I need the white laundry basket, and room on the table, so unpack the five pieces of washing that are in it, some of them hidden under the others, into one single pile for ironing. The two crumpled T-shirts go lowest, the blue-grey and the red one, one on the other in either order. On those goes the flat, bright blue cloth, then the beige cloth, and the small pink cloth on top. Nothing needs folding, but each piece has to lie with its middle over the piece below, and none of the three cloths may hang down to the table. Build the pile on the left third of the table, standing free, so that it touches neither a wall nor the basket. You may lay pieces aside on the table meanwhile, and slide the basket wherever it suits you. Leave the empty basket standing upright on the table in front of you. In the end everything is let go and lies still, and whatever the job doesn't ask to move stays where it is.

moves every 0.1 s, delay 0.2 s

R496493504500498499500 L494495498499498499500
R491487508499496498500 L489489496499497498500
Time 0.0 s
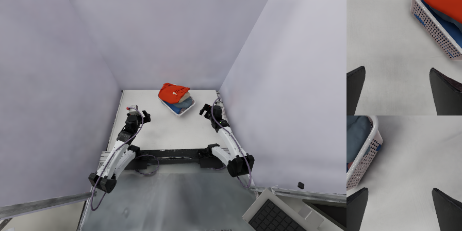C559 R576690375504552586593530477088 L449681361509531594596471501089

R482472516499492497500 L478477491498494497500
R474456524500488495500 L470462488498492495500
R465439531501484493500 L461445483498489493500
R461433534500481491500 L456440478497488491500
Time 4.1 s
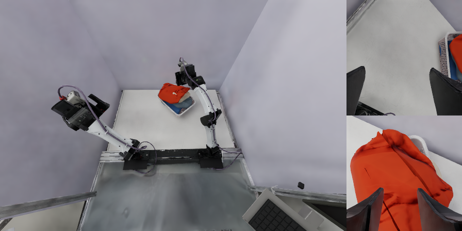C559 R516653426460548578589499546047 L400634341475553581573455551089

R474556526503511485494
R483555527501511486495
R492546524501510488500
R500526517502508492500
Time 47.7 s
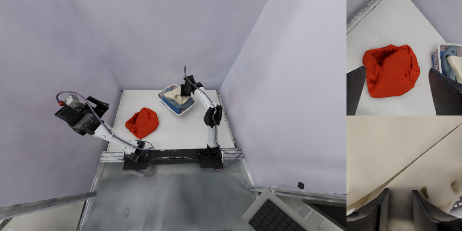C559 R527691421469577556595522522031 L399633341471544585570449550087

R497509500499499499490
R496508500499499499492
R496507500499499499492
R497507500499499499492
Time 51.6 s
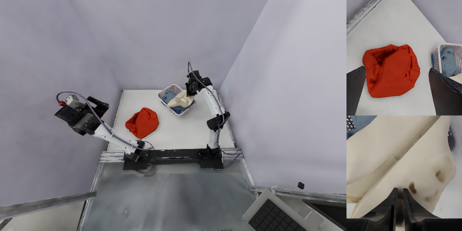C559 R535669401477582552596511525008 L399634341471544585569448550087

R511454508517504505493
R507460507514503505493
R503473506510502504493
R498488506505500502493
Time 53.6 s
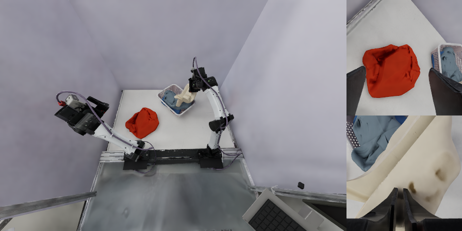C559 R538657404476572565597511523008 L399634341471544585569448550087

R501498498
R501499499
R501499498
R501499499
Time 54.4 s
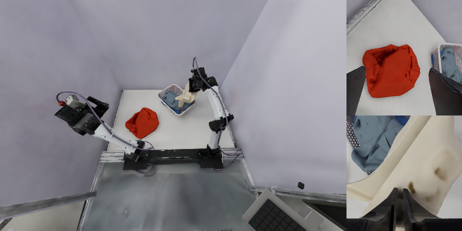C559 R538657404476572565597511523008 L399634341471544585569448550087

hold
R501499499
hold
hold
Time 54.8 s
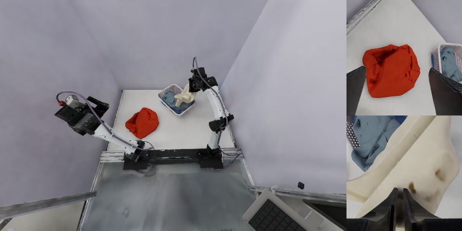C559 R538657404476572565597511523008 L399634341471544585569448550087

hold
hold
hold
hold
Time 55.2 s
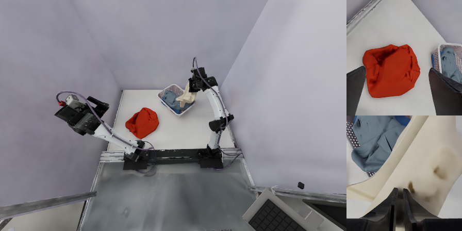C559 R538657404476572565597511523008 L399634341471544585569448550087

hold
hold
hold
hold
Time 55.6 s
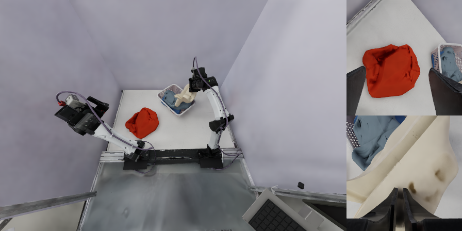C559 R538656404476572566597511523008 L399634341471544585569448550087

hold
hold
hold
hold
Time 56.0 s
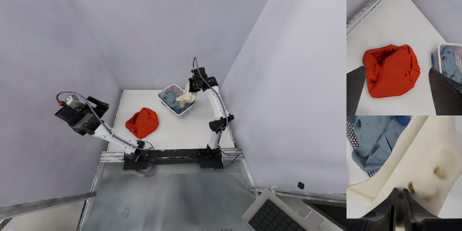C559 R538657404476572565597511523008 L399634341471544585569448550087

hold
hold
hold
hold
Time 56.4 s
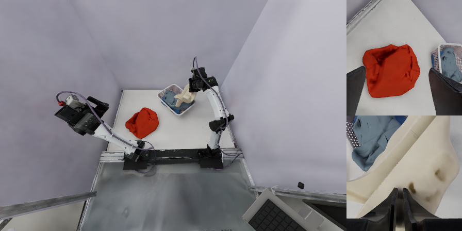C559 R538657404476572565597511523008 L399634341471544585569448550087

hold
hold
hold
hold
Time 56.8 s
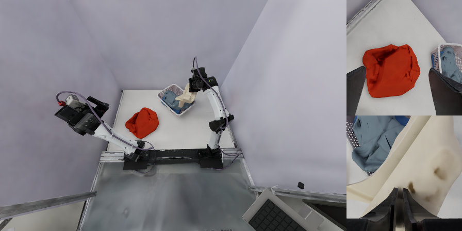C559 R538657404476572565597511523008 L399634341471544585569448550087

hold
hold
hold
hold
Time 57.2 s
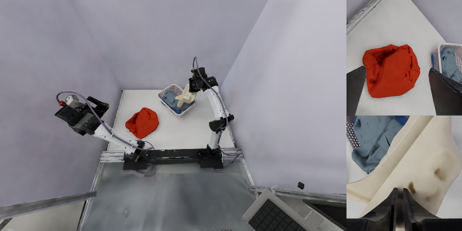C559 R538657404476572565597511523008 L399634341471544585569448550087

hold
hold
hold
hold
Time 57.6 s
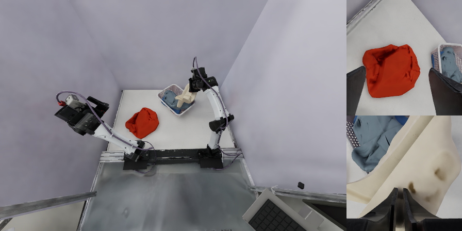C559 R538657403476572565597511523008 L399634341471544585569448550087

hold
hold
hold
hold
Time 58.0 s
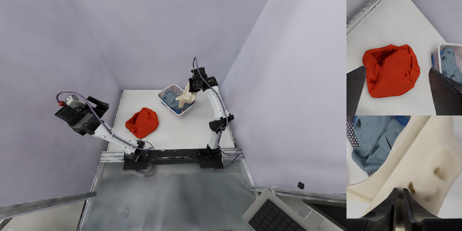C559 R538657403476572565597511523008 L399634341471544585569448550087

hold
hold
hold
hold
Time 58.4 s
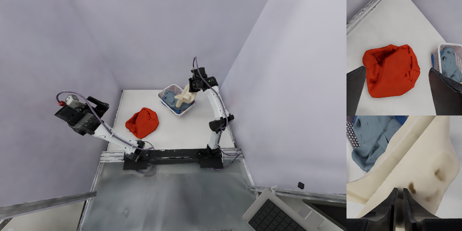C559 R538657403476572565597511523008 L399634341471544585569448550087

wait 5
R509501500500504499493
R517501499500507499493
R535501498500513498493
R550496498502519497493
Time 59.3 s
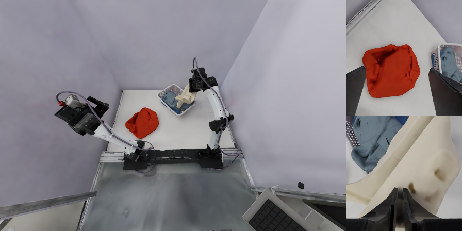C559 R538658403477573565597510523008 L399634341471544585569448550087

R566495498503526496493
R574493499504530495493
R577499500504534494493
R577506502504536493493
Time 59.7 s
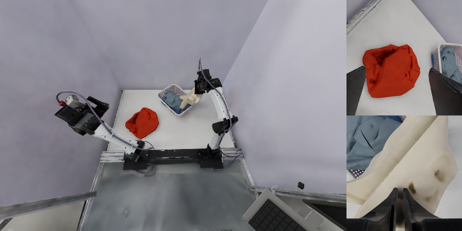C559 R550660401488575564599507511008 L399634341471544585569448550087

R567522504504533494493
R558533507504529496493
R544543511505525498493
R533546516507521499493
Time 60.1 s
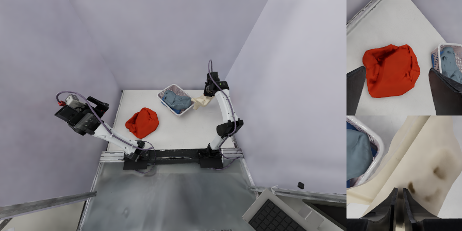C559 R573663400513576564598500480008 L399634341471544585569448550087

R525547519509519499493
R521548521510518499493
R521543515511518499493
R523539509511517499493
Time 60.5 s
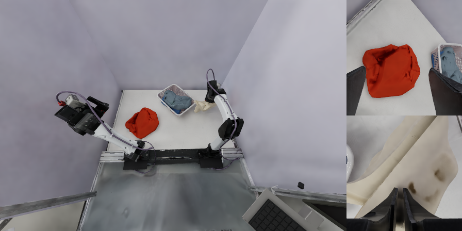C559 R584683399527578556592496462008 L399634341471544585569448550087

R523530494510513499493
R522522480509510499493
R521514470508507499493
R521510466508506499493
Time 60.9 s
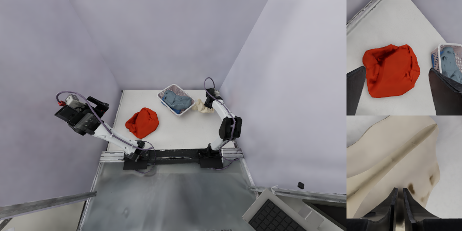C559 R589702397535577554587496450008 L399634341471544585569448550087

R521513467506504499493
R519520468504503498493
R515522476503502498493
R510522483
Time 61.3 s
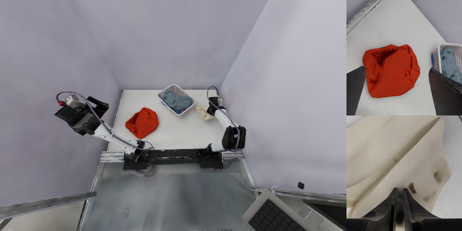C559 R595707384537574556584499446008 L399634341471544585569448550087

R508521490
R507522492
R506524492
R506525492
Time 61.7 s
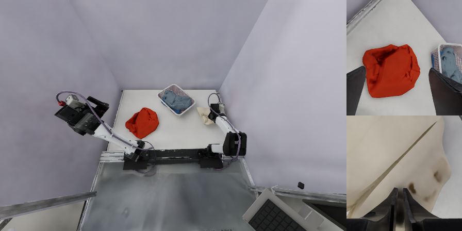C559 R598714376539573556583499445008 L399634341471544585569448550087

R505521495
R504519496
R502516496
R502511498
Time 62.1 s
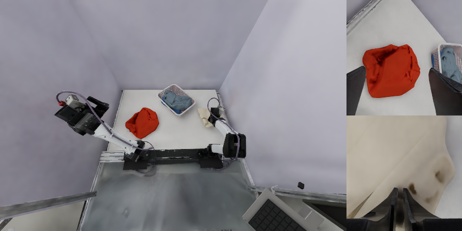C559 R600720373539571558583500444008 L399634341471544585569448550087

R502508498497499500493
R502508498497499500493
R501508497497499500493
R501508497497499500493
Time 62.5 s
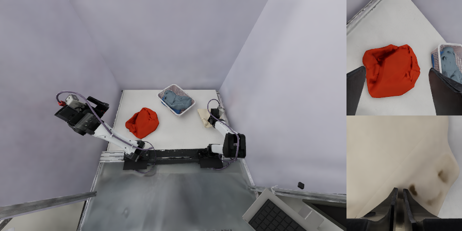C559 R600722373539570559583501445008 L399634341471544585569448550087

R501508497497499500493
R501507497497500500493
R500506497497500500493
R500504497
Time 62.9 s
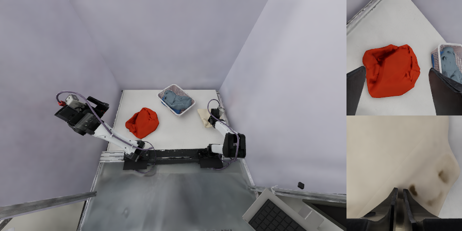C559 R600722373538571560584501445008 L399634341471544585569448550087

R500503497
R500502497
R500502497
R500502497
R500502497
R500502497
R500502498
R500501498
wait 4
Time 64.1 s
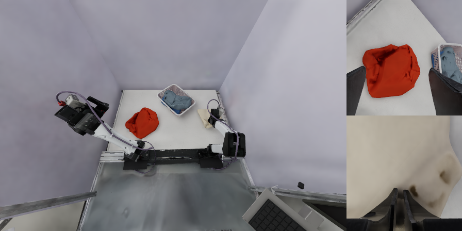C559 R600723373538572558584500445008 L399634341471544585569448550087

R500501499499500500514
R500503499
R500504500500499500512
R500505500
R500498500500497500500
R501491501500496500500
